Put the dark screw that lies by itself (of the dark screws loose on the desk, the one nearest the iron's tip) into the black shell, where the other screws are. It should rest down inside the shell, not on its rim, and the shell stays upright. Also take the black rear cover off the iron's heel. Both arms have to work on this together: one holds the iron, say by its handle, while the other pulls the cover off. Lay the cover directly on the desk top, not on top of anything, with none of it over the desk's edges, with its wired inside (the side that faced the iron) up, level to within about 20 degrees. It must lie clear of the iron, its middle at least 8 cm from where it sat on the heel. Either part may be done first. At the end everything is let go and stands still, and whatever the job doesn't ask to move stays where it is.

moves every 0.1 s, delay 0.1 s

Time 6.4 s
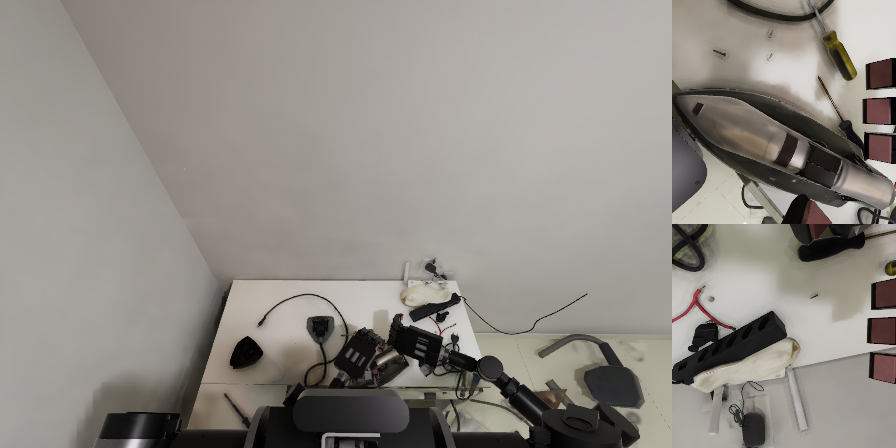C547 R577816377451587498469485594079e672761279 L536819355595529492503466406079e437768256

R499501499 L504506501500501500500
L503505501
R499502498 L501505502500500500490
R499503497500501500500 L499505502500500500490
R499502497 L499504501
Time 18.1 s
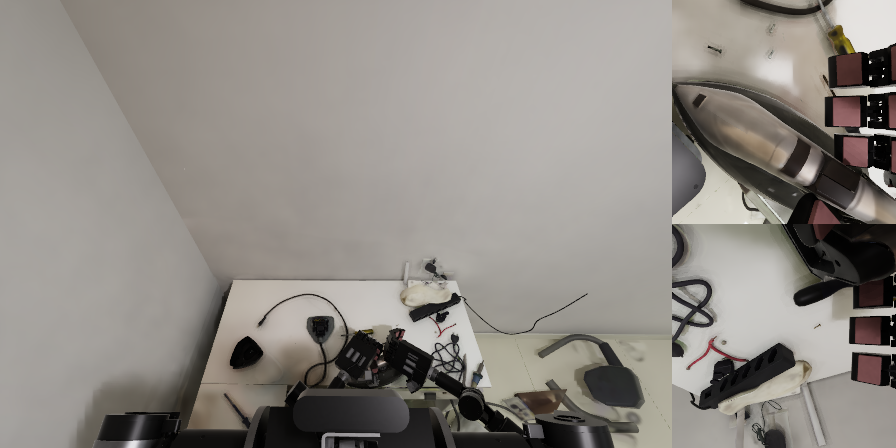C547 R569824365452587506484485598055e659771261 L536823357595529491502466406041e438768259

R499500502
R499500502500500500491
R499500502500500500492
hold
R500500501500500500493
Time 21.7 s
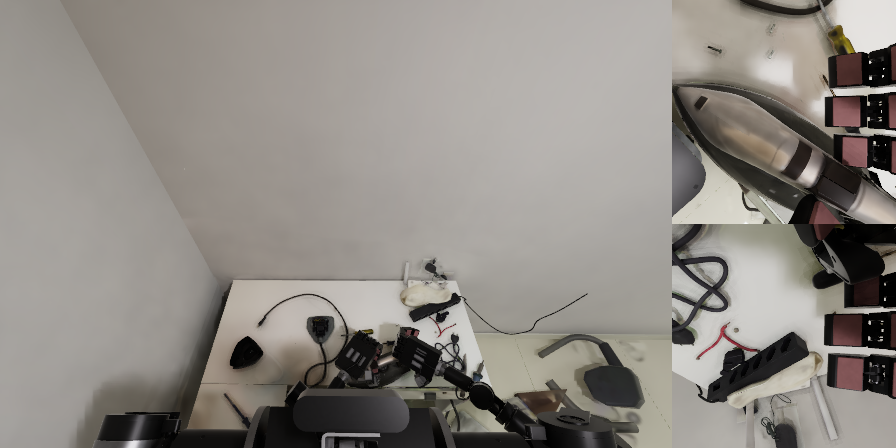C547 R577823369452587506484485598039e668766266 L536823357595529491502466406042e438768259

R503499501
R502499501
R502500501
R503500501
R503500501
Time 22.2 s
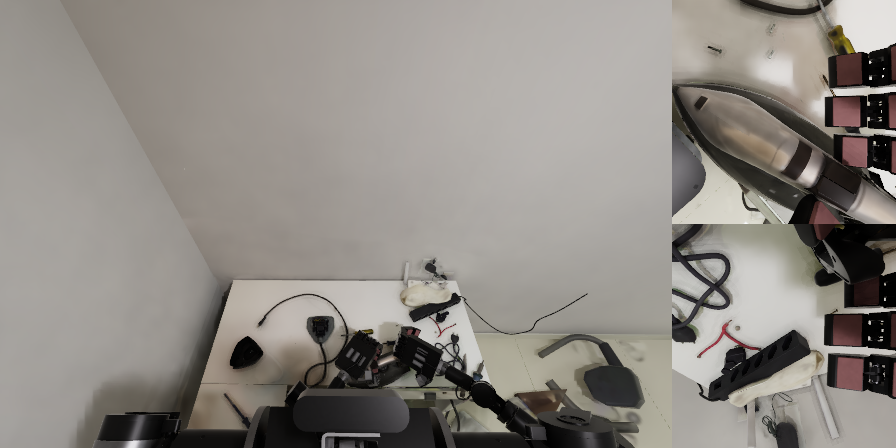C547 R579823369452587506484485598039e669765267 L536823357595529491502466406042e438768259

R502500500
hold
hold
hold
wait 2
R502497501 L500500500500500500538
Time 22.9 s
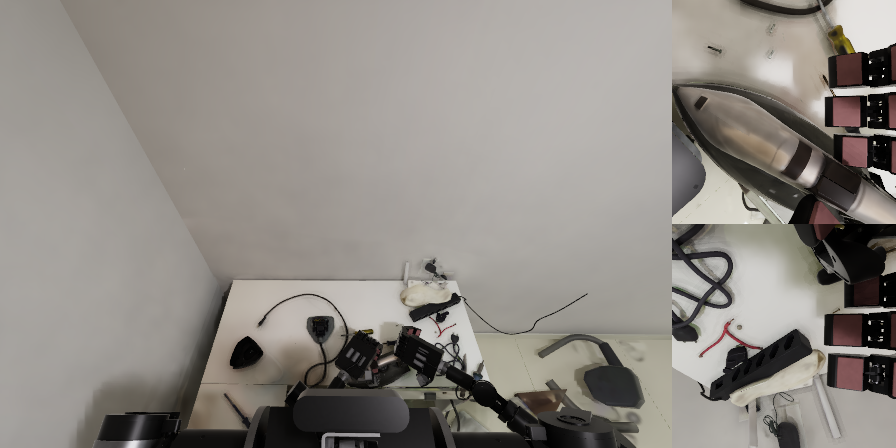C547 R579822369452587506484485598039e670764267 L536823357595529491502466406054e438768259

R504493502 L500500500500500500538
R506488503 L500500500500500500512
R508484503
R508481507 L500499499
R508479512501502500500 L500498498
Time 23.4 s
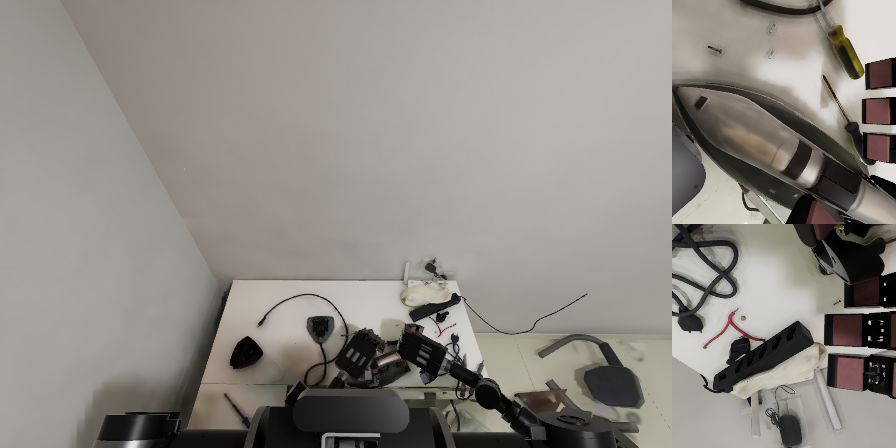C547 R582816371451587505484485598039e668765266 L536822357595529491502466406078e437768259

R501483521501505500500 L498495498
R494488527500506500500 L497492498
R490491529501507500500 L496487497
R489493530501507500500 L495482497
R487495529500507501500 L488482498502503502500
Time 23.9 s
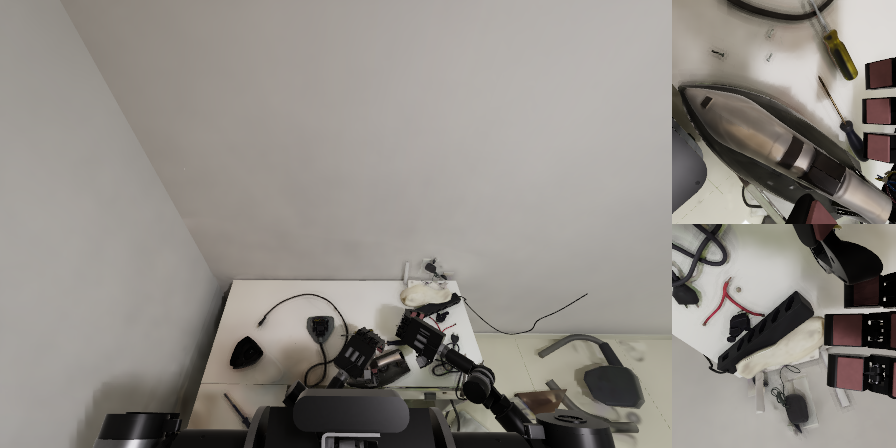C547 R581810385453588512495484599039e654772267 L535816355595529491502465406078e431771258

R487494529500508502500 L481483498504506503500
R485496528500508504500 L476492501506508504493
R483499528500509505500 L474501503507509504493
R484501526500509506500 L474504504507510504496
R483502525500508507500 L475505503507510505494
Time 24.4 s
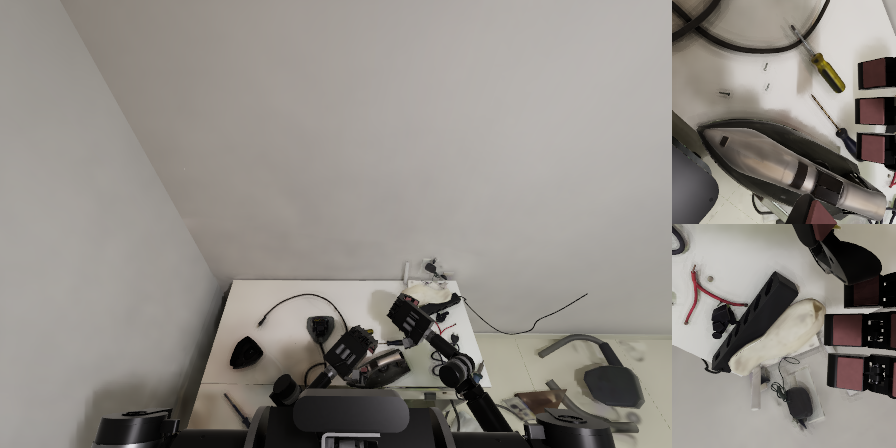C547 R573809401449583520514485598039e630778273 L522813356591536479487475404065e405779271

R484503523501508507500 L474505504507510505496
R483503521501508507500 L474504504506510504494
R484505519500508507500 L475505504507509504496
R484504519500508508500 L476506503507509504493
R484505519500508508500 L478511503505510503493e477495515
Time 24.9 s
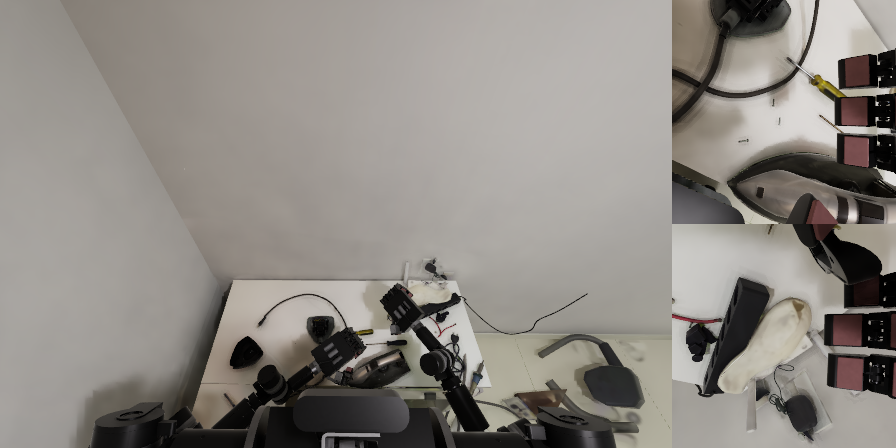C547 R565811413442575530531486594039e614778280 L509816358583545467471485406047e388779283

R484505520501508507500 L481514503505510503492e483495515
R483505520501507508500 L489523503503510502492
R483506519500507508500 L496531501502510502489
R483510518501506508500 L502531500501507501494
R481514515502504509500 L506530499500506500492
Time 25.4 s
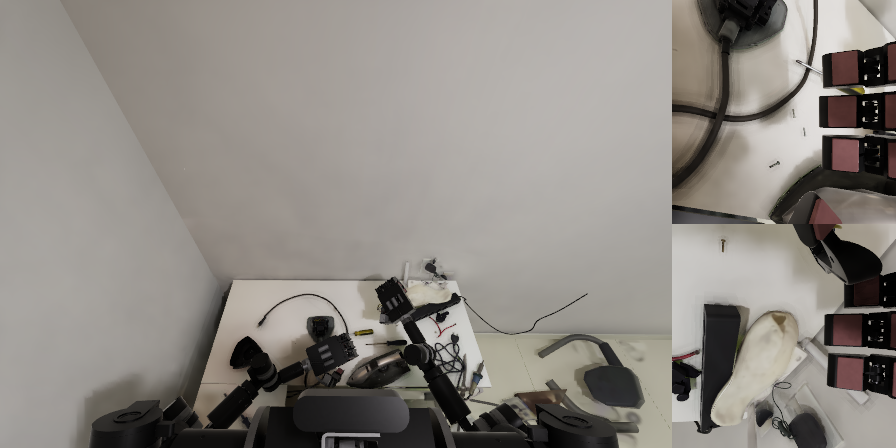C547 R557815422436566539545491589039e607775288 L505829358575550457456489411023e388778289

R487515512502502506500 L507526499499504499500
R489515509502500505500 L507522500499503499500
R490513506501500504500 L506518500
R492511505501500502500 L505515500
R493508503501500503500 L504511499
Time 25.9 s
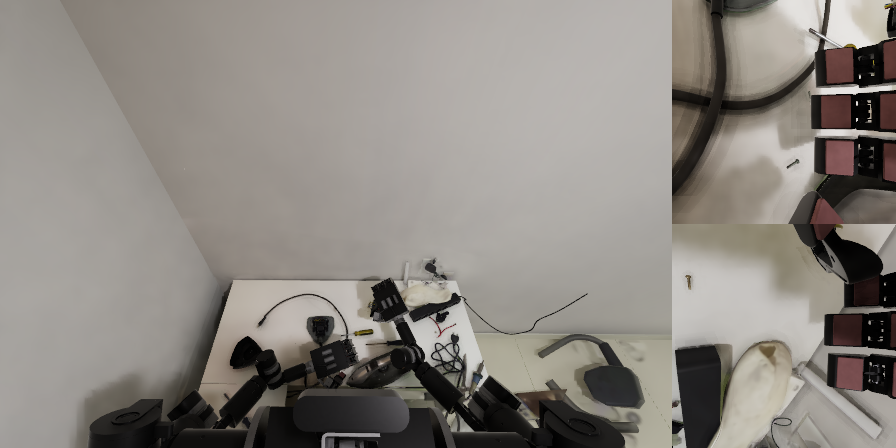C547 R552823427430558542547494588039e608772299 L508841358573549453452489413025e398776293

R495505503 L504508499
R497503502 L502504500
hold
hold
hold
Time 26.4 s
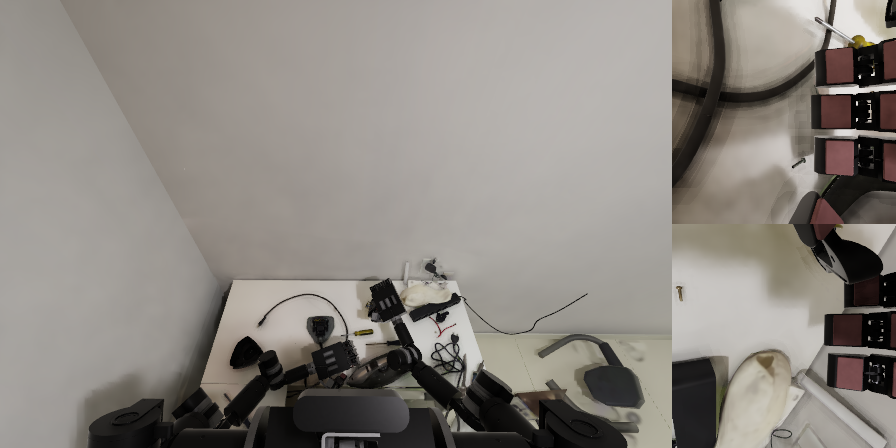C547 R551824427429557542547493588039e607771302 L509843358573549453452489413025e402776295

R505503498 L501502500
R509507497 L501504501
R511509497 L500505502
R507505498 L500503501
R508505498 L500502500
R511506498e500503494 L500503500
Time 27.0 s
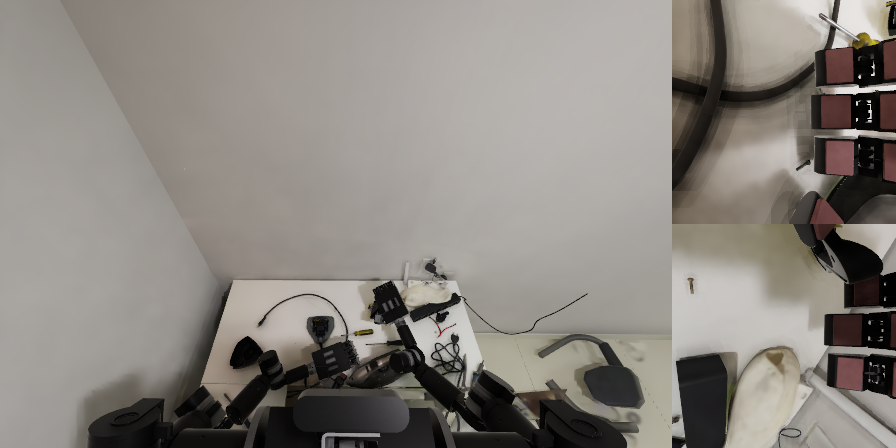C547 R555828426429556542547493588039e609772301 L509845359573549453452489413025e403775296

R513507497e499503493 L500503500
R511509497500500500506
R509508497500500500506
R508507498
R508507498
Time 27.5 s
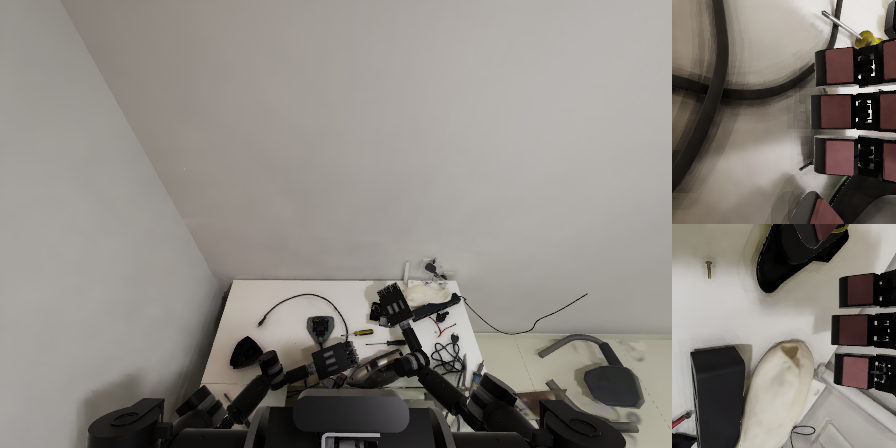C547 R560831424429556542547494588044e609772299 L509846359573549453452489413025e404775296

R504503499
R503503499e491500497
R504505499e489500497
R505507498
R504505499
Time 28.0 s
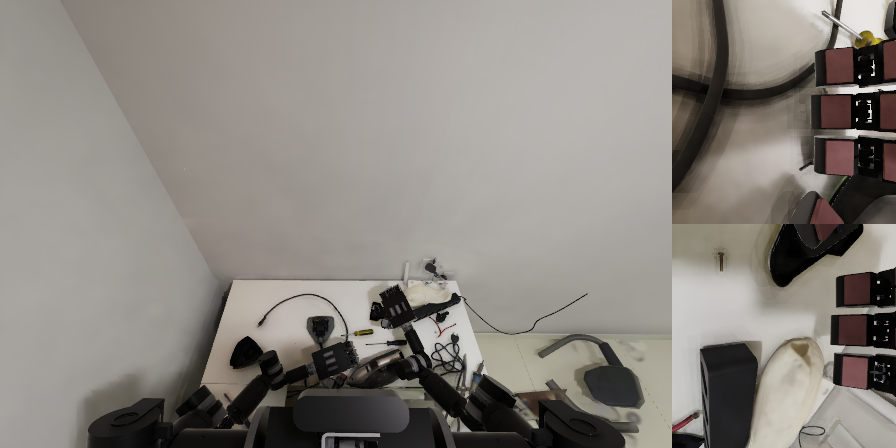C547 R562834424429556542547494588044e608772298 L509846359573549453452489413025e404775296

R503504499
R503504500
R503504500e491499500
R501502500e491499498
R501503499
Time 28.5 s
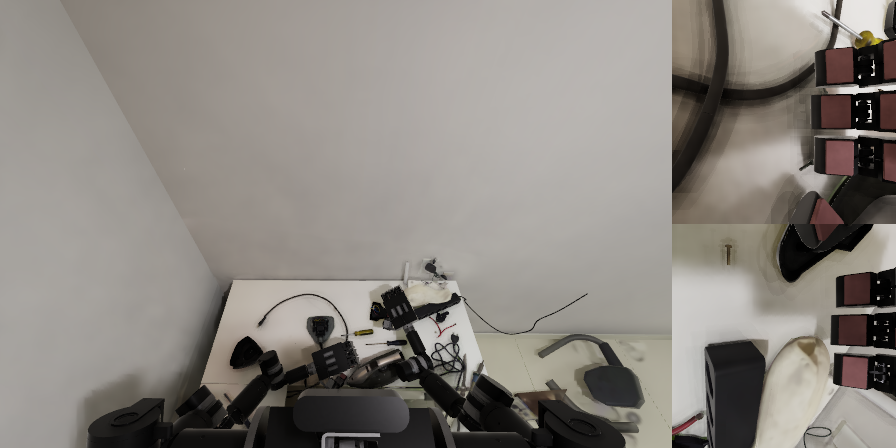C547 R564835424429557542547493588044e606772299 L509846359573549453452489413025e404775296

R501503499
R501503499
R501502500
R501502500
R501502500
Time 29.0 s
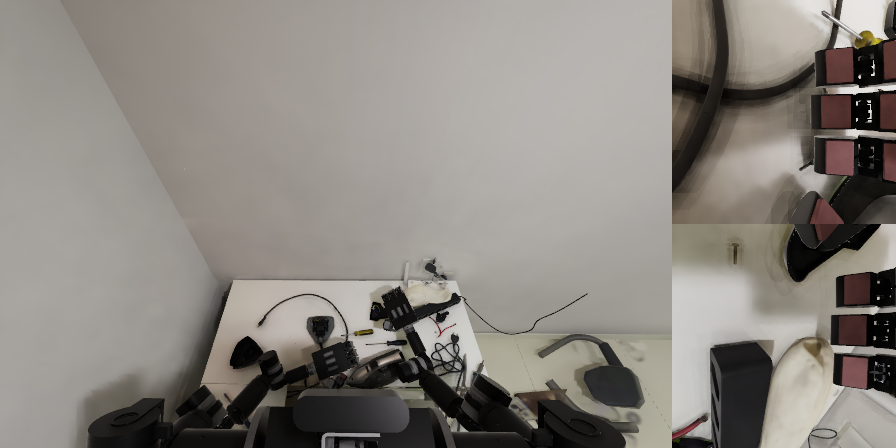C547 R565837423429556542547493588044e604772299 L509846359573549453452489413025e404775296

R501502500e492498501
R501502500e491498501
R501502499
R501502500
R501502500
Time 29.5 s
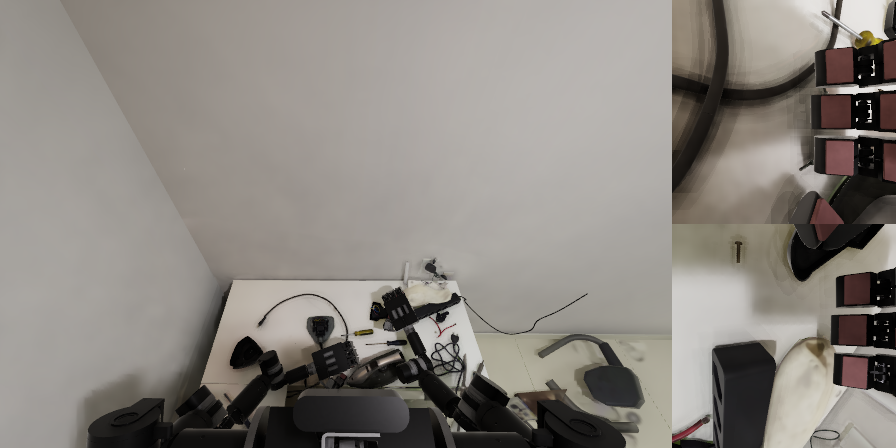C547 R565838423429556542547494588044e602771299 L509846359573549453452489413025e404775296

R501502500
R501502499
R501502500
Re492497502
hold
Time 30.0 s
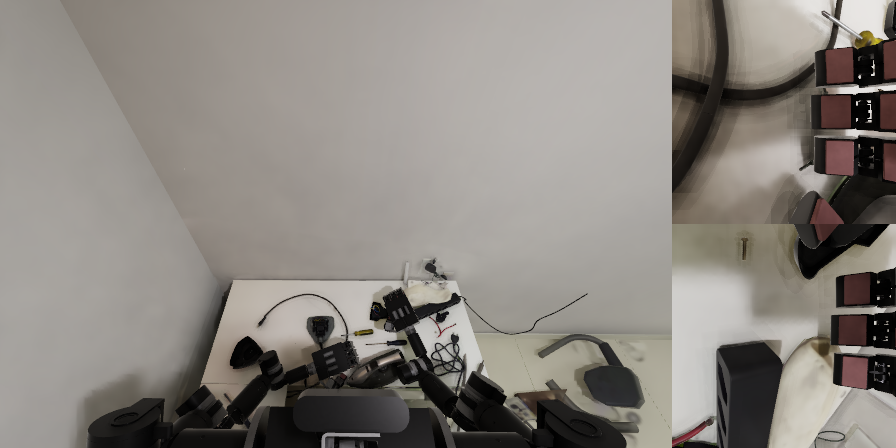C547 R566839423429556542547493588044e600771300 L509846359573549453452489413025e404775296

hold
hold
hold
L501501500
L502502500
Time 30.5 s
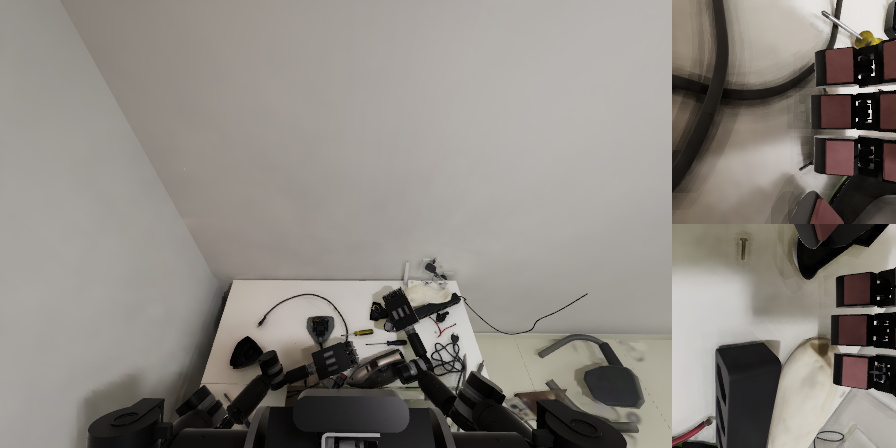C547 R566839423429557542547493588044e599770300 L509846358573549453452489413025e404775296

hold
hold
hold
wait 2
L500501500
L501501500
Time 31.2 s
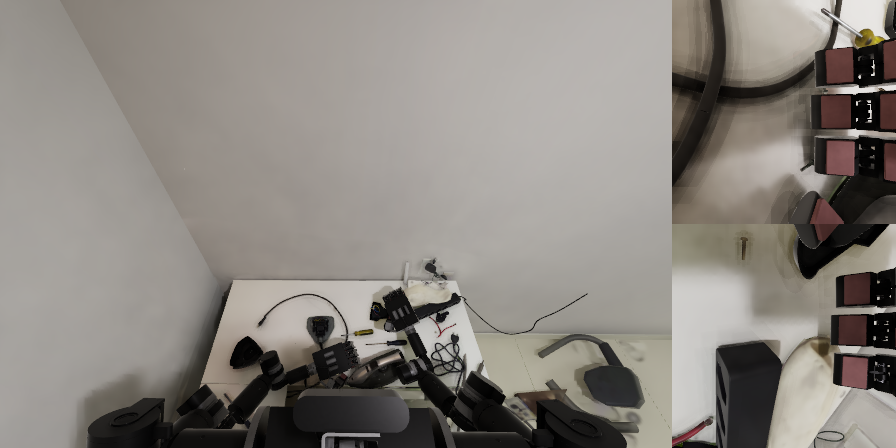C547 R566839423429557542547493588044e600770300 L509846359573549453452489413025e405775296

hold
hold
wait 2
R502495499500500500507 L498501500500496500500
R504489498500500500507 L497502499500492500500
R506492498 L498502497500494500500
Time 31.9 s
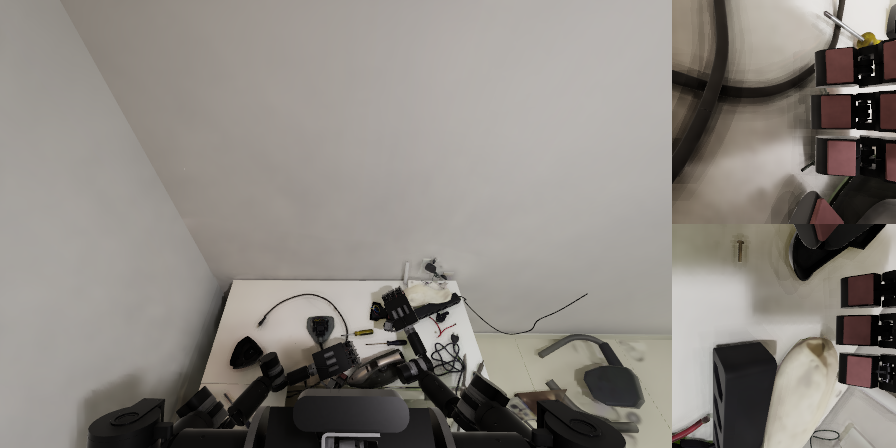C547 R566836423429557542547493588052e603772298 L509846359576549457457489410025e405776294

R505492498500500501508 L498501497500496500500
R505489497500500500509 L498500499500496500500
R507488497 L498501499500496500500
R506489497 L498501498500496500500
R504493498 L499500498499497500500
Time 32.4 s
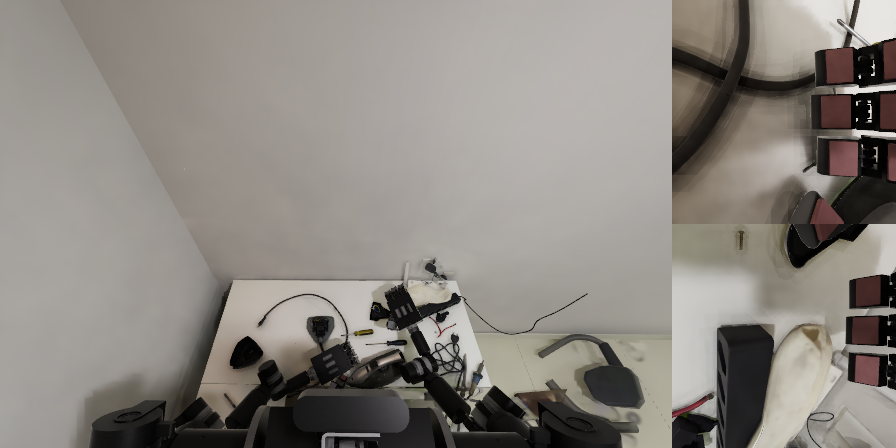C547 R568831421429556542547493588059e610775292 L508847358579549464464489407025e404778287

R504492497500500500507 L499500499499497500500
R505489497500500500507 L499500500500496500500
R507488497 L499501499500496500500
R507488496 L499501498500497500500
R507488496 L499500498500497500500e507501486
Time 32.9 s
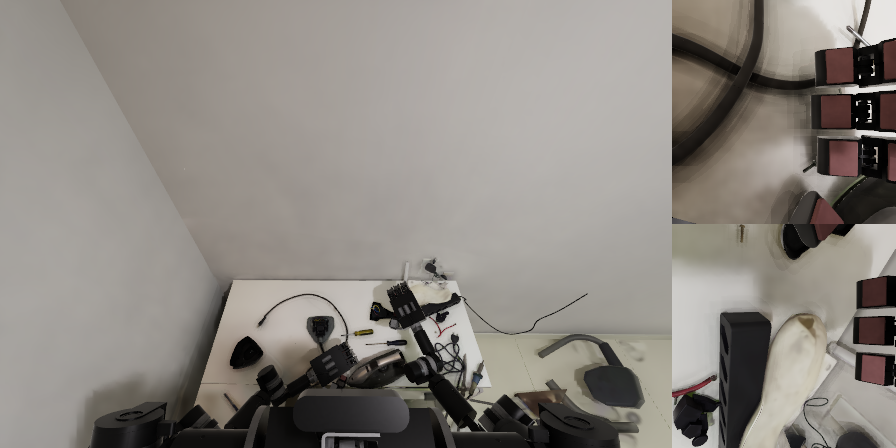C547 R571824420429556542547493588066e614777287 L507847358581549469470489405025e404778282

R504493498 Le508500488
R504494498 L499500499500497500500
R505490497 L498500499500496500500
R507488496 L499501498499496500500
R507488496e510502493 L499501499499496500500
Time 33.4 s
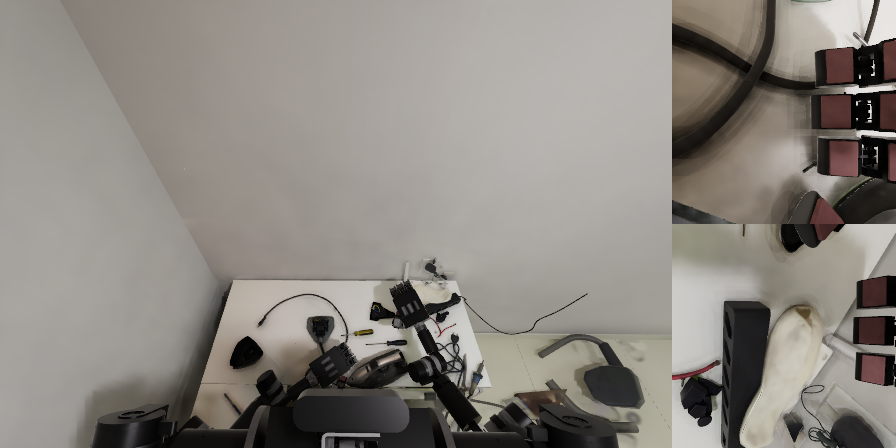C547 R573820418429556542547493588066e617778283 L507847358583549473476489404025e406779277

R506489497 L499500499500496500500
R505489497 L499500498500495500500
R506489497 L498500498500495500500
R506489497 L498500498500495499500e513498485
R505492498 L499501498500496499500e515497487
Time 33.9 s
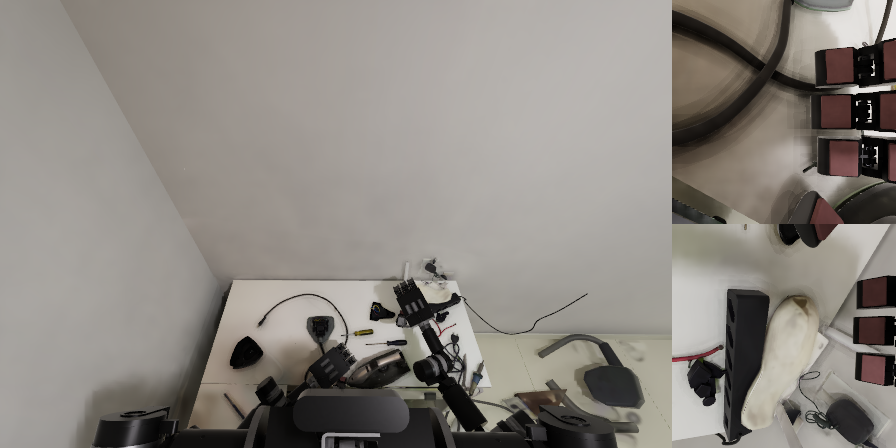C547 R576814417429556542547493588066e620778280 L506846357585549481484490402025e408779272

R503497499 L500498498
L501495499
L500493499500507501489
L500492498499513501489
L498496501501508501500e492501511
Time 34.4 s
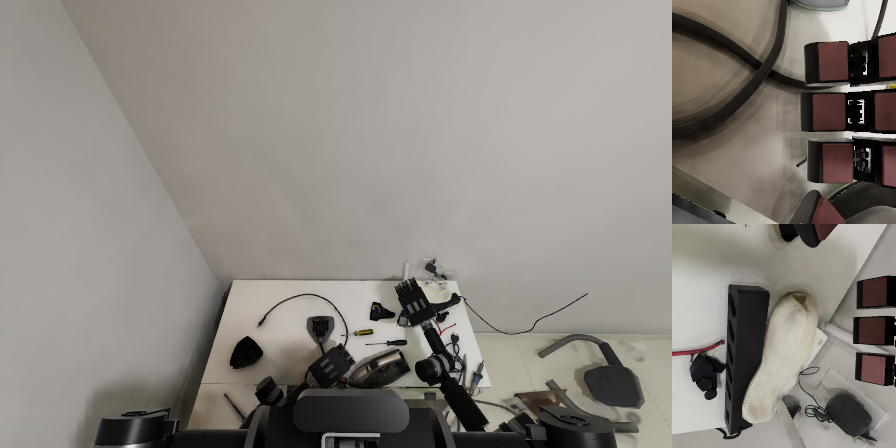C547 R577813416429556542547493588066e620778279 L506844356583548474477488404014e408779271

L500501504501505501495e502499510
L504502504499506501500
L504502506499506502505
L503502504499506502500
L502501504500505502500
